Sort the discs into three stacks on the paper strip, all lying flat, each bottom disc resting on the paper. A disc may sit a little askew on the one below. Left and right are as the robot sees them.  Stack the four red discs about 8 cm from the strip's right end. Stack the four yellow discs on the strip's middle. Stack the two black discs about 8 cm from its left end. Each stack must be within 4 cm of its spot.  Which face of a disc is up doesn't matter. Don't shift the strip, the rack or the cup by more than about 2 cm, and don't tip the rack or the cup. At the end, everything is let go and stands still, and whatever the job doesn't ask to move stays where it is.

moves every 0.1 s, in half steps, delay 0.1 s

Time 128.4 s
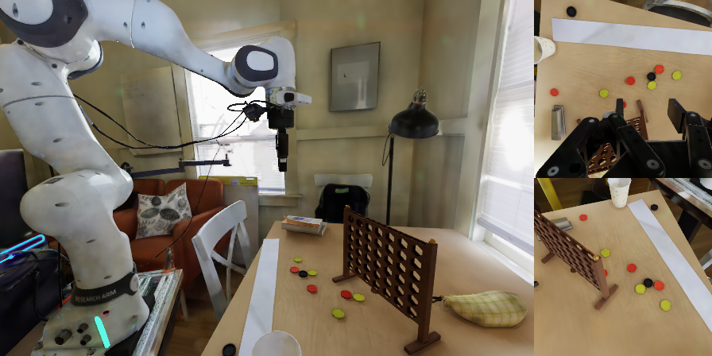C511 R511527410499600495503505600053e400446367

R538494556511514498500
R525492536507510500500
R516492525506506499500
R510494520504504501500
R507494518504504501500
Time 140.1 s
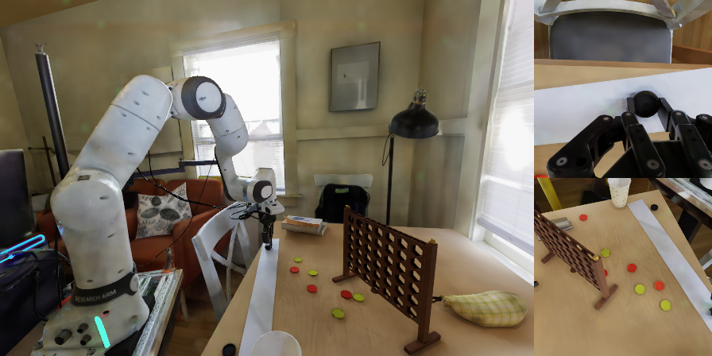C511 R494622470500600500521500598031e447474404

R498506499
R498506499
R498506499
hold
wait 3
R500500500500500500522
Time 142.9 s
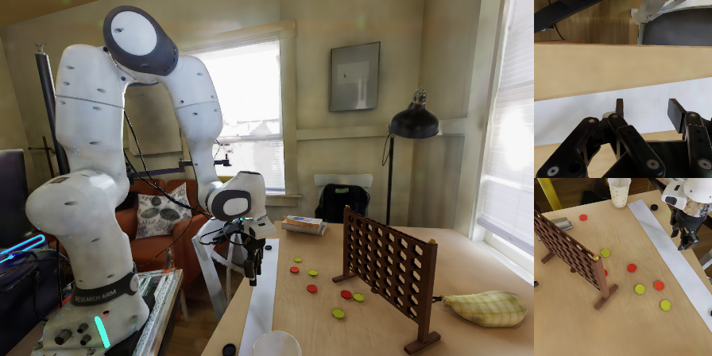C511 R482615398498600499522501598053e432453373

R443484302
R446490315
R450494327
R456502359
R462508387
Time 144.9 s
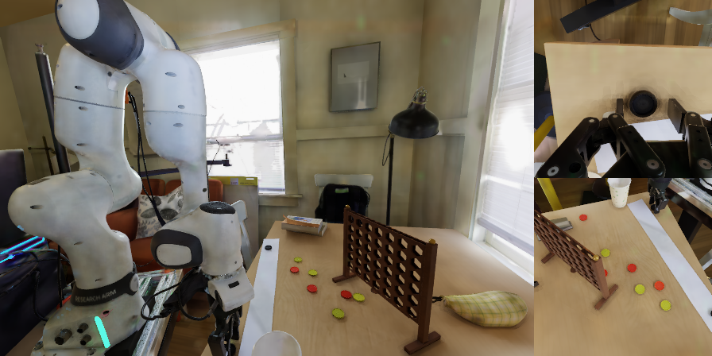C511 R471623354499600500521500598053e439456358

hold
hold
hold
hold
hold
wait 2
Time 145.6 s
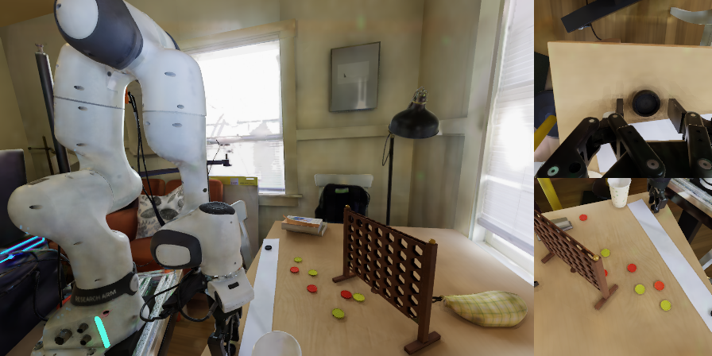C511 R471623354499600500521500598053e439456358

hold
hold
R497498500500500500460
R497498500500500500460
R497498500500500500460
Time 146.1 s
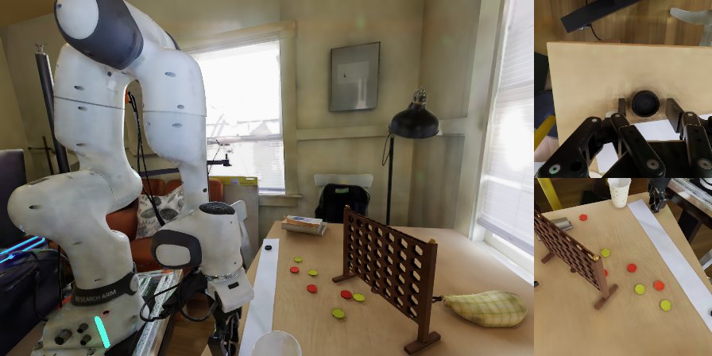C511 R471623354499600500521500598044e439456358

R500498500500500500461
R500496500500500500469
R500496500500500500469
R500486500500500500469
R500476500
R501454508
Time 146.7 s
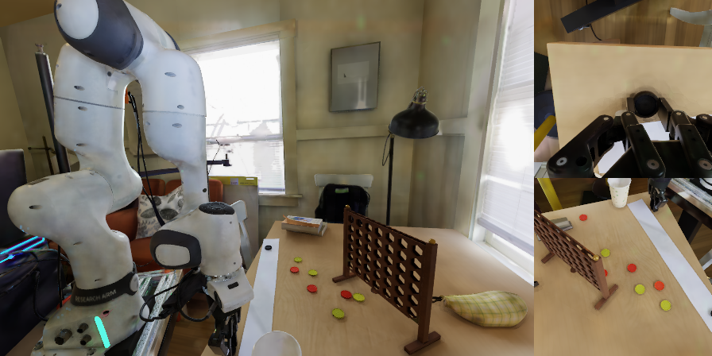C511 R471623354500600500521500598031e438455358

R501434516
R506428552
R510430583
R517448628
R522466661
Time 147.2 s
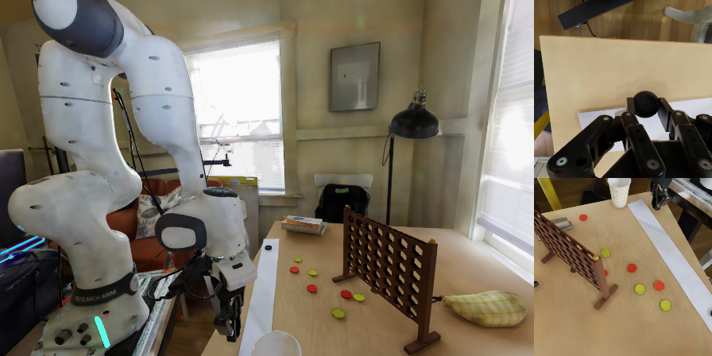C511 R474615361501600501519499598031e428451362

R523480682
R531490688
R538494689499504504490
R544502688498504506490
R544508688498504506490
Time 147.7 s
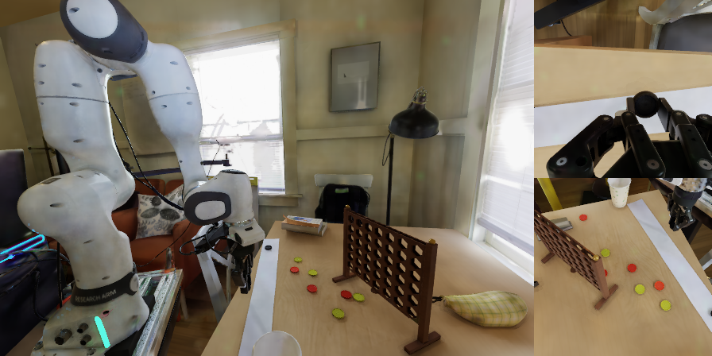C511 R479610398503600502519497598031e425450372

R544512688495504506490
R544516688495502506490
R546518689495502506490e579550564
R547518690494502505490e580556570
R548520689494504505490
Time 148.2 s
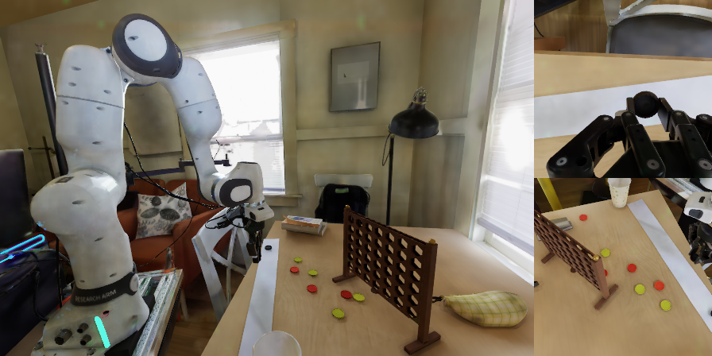C511 R485609430502600503519496598031e432455381

R548522679494504505490
R546524669492504504490
R540532640492502504490
R535536616490502503490
R530546577490502503490
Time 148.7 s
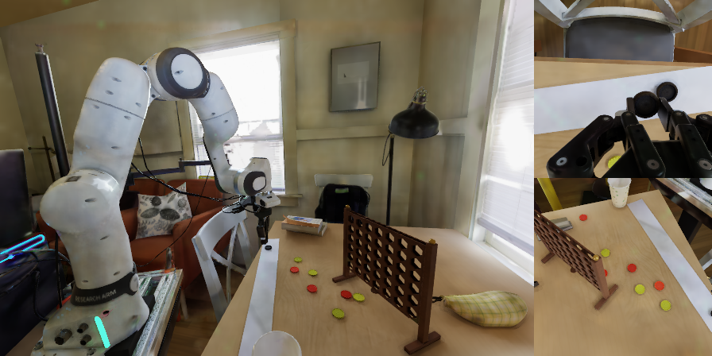C511 R491610462500600504520496598031e441463392

R525550546490504500490
R520552520490504500490
R516552505490502500490
R513544500491502498490
R512538501491502498490
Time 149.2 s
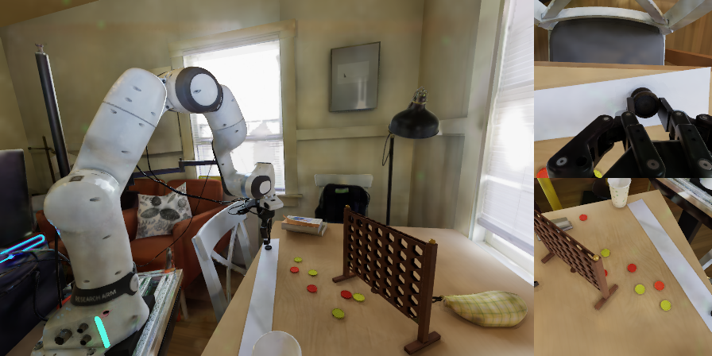C511 R493617469498600504520497598031e447470398

R510530503492502497490
R512524504494502495490
R510520503494502495490
R510516503494502495490
R510516503495502496490
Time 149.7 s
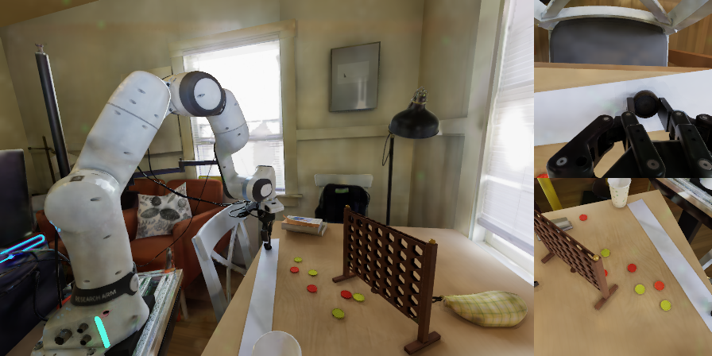C511 R493619469498600503520498598031e448472399

R510514503495502496490
R510514503495502496490
R508514503495500496490
R506510502
R503506502
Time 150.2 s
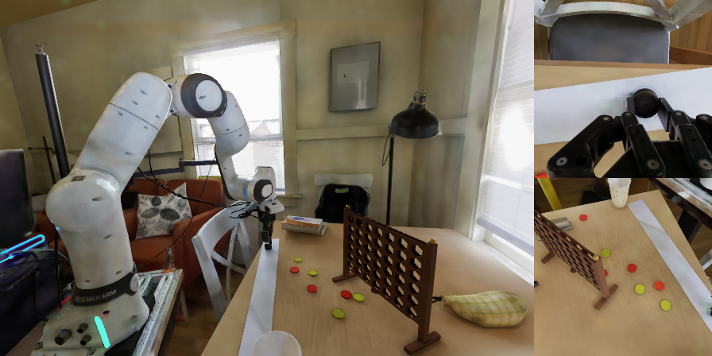C511 R494621470500600501521499598031e449473400

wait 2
R499500494
R499500494
R496500495
R496500495
R498500496
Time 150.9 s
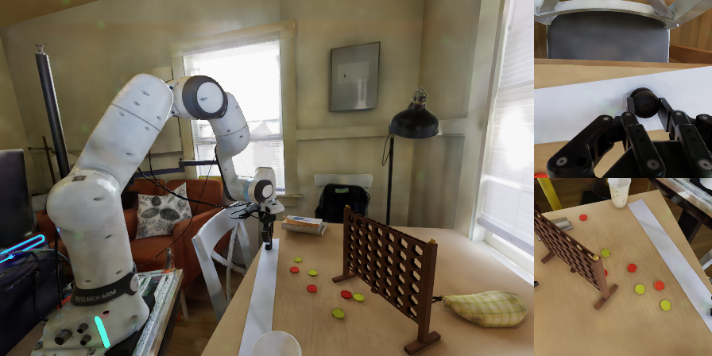C511 R494621470500600501521499598031e449474401

R498498496
hold
hold
hold
R498498499500500500522
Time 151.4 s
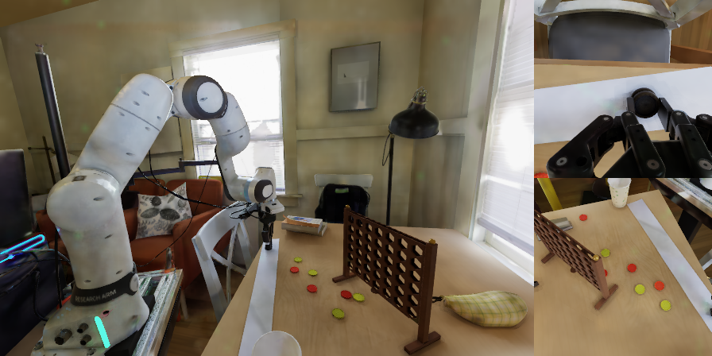C511 R494621470500600500521500598031e449474401

R498498499500500500522
R498498499500500500522
R500496500500500500514
R500488500500500500505
R500480500
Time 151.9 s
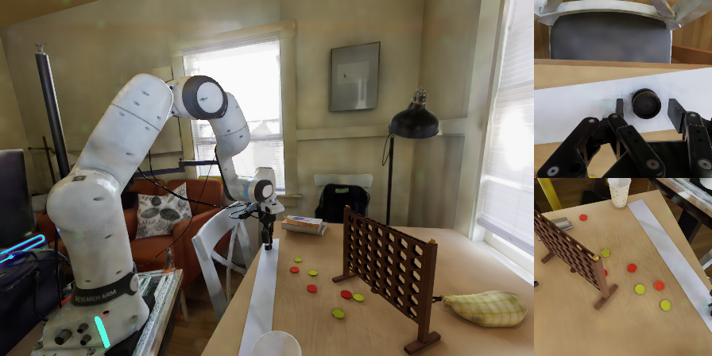C511 R494621470500600500521500598053e449473401

R505462494
R510446487501500498500
R530442460500496493500
R544446431501492488500
R566462389499488482500
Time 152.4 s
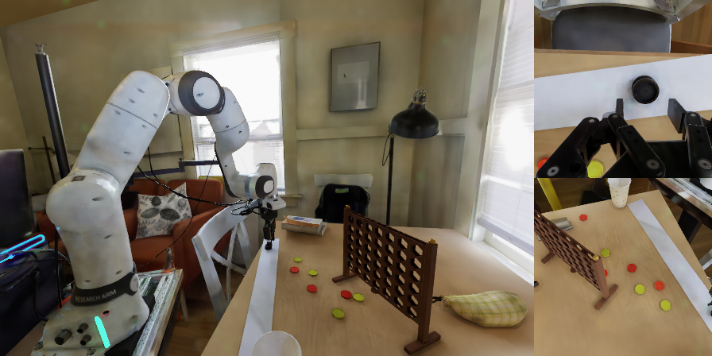C511 R498616468502600499521500598053e447471399

R583476360500484477500
R594486345503482472500
R595490344503480472500
R594490345503480472500
R592488351504480471500
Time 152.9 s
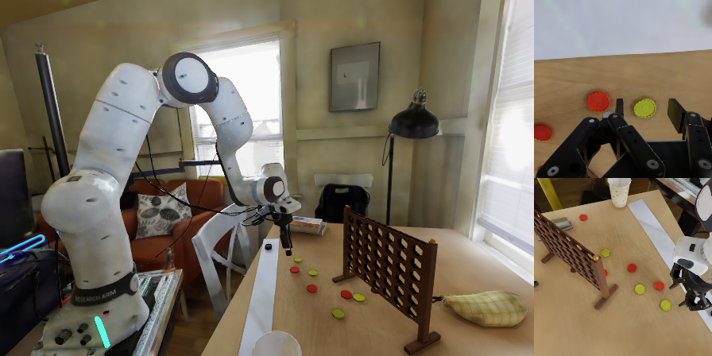C511 R519614438519598497513501599053e448467390

R592488357504478471500
R593490360503478472500
R591496368503480472500
R593506380502480474500
R582518404502480477500
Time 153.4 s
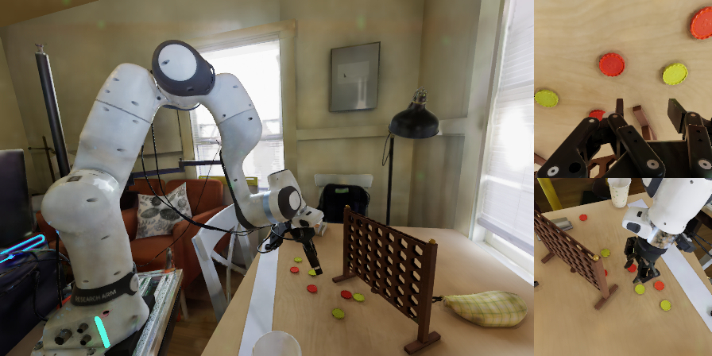C511 R539612406537593498504500600053e451468386

R578526426503482480500
R570532457502484484500
R560536480501484488500
R547536500500486493500
R537534510502488494500
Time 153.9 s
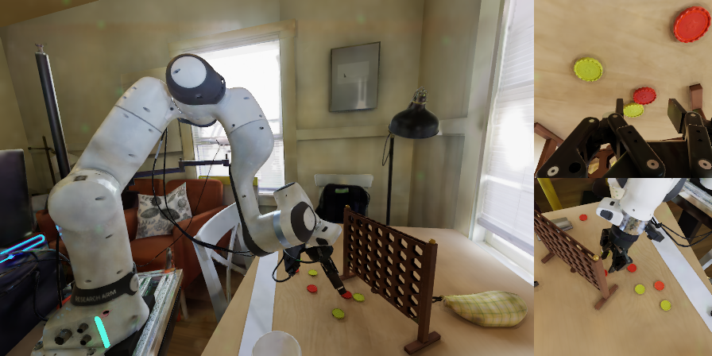C511 R549616393544590499500501600053e457475390

R531530516504490495500
R528526513504492495500
R524520511505494496500
R522516511505494496500
R519512512506496495500
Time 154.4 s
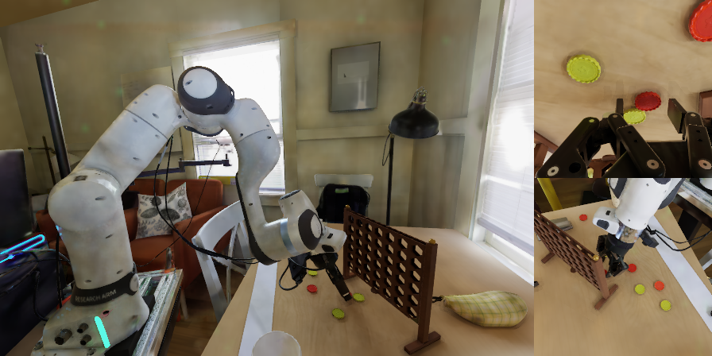C511 R552621394545589499497503600053e461481392

R516510512508496496500
R513506512508496496500e511512496
R512504511507498498500
R512502511507496498500
R507502510507496498500
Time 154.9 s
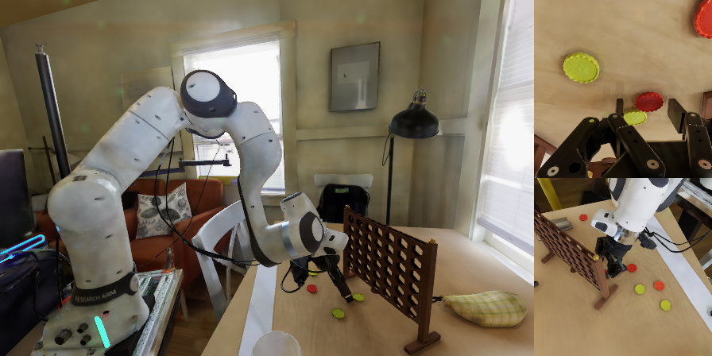C511 R553622394545589500497502600053e462483393

R507500508505496496500
R504500505
R502502504
hold
hold
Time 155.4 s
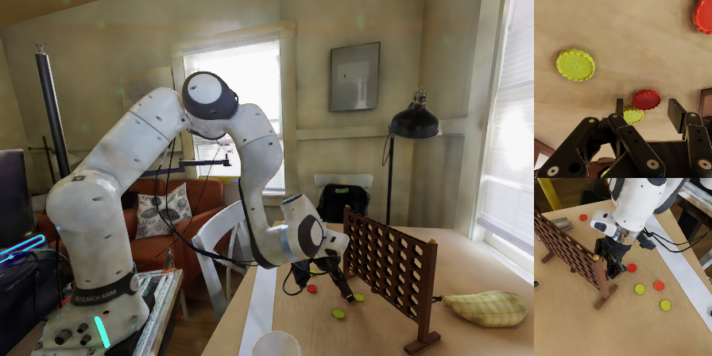C511 R554622395547588503495500600053e463483392

hold
hold
R499500502500500500460
R499500502500500500460
R499500502500500500460
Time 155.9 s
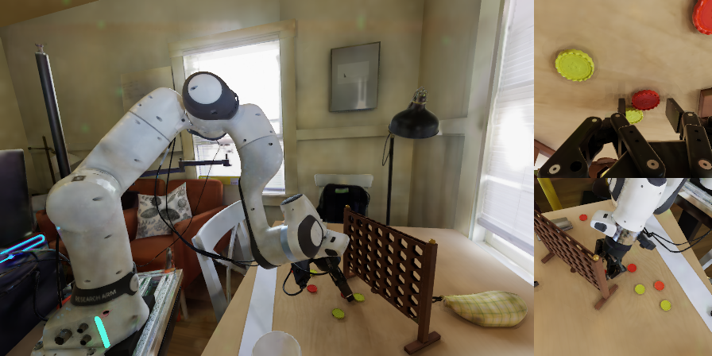C511 R554622395547588503495499600044e463483392

R499500502500500500461
R498500499499500502469
R498500499499500502469
R493488500499500502469
R487478498
R470458493
R452440487499502502490
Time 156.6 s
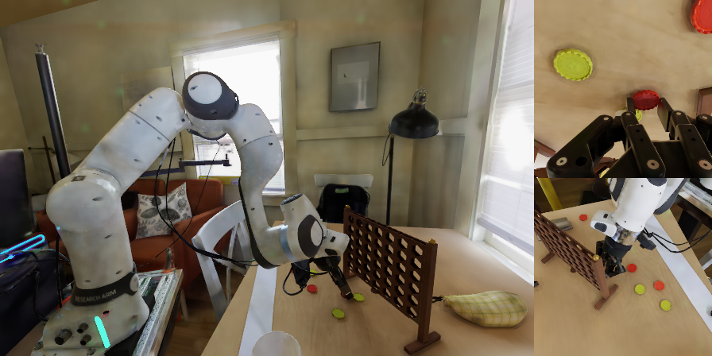C511 R555621395547588503495499600031e461482391

R415434466500506507490
R386436449499508512490e428400456
R350452423500512520490
R328464403499518524490
R313474392500520527490e422404421
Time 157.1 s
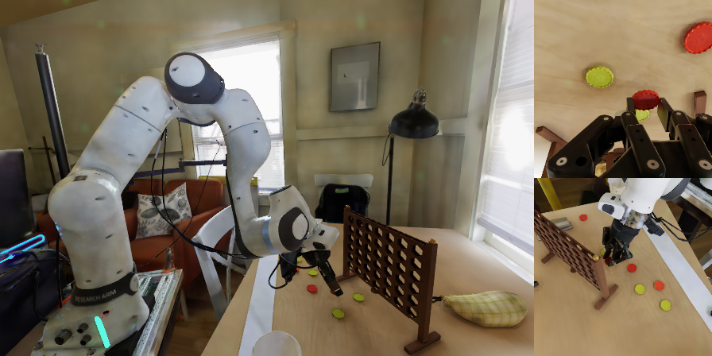C511 R542615389543590502499499600031e456473388

R309476392502522527490
R308478393502520527490
R310478397502520527490
R320476403502518524490
R333476412503516522490
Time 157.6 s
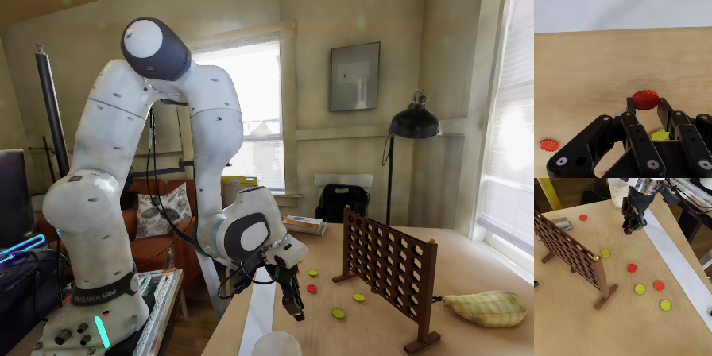C511 R509615366527596497514499599031e446461375

R359482432503514520490
R382488444502512517490
R418498463502508511490
R444506478500504507490
R464514491
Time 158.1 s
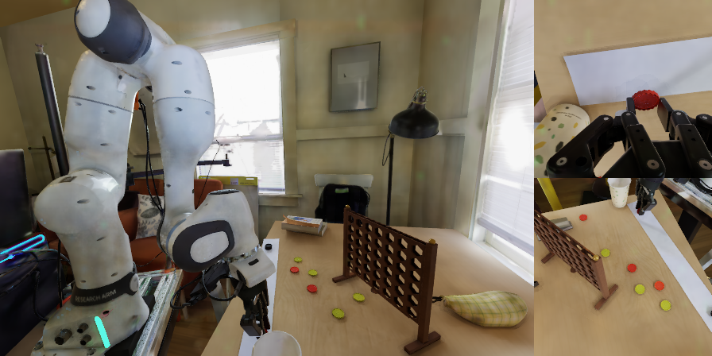C511 R490616355518598496521500598031e440456367

R478520499
R487524500
R491526498
R495520496
R501514496
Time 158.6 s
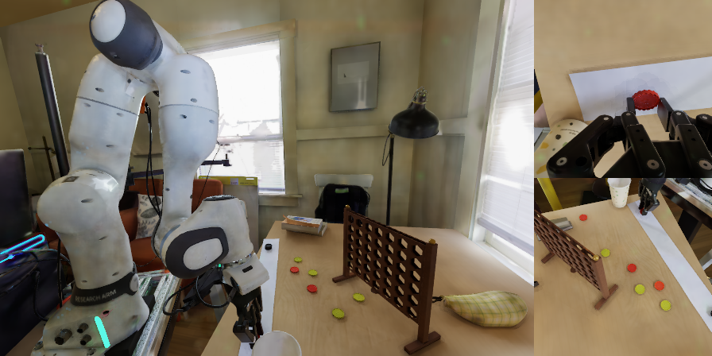C511 R487619356517599496520500598031e443458369

R504506495
R505502496
R505498496e507506510
R504498498
hold
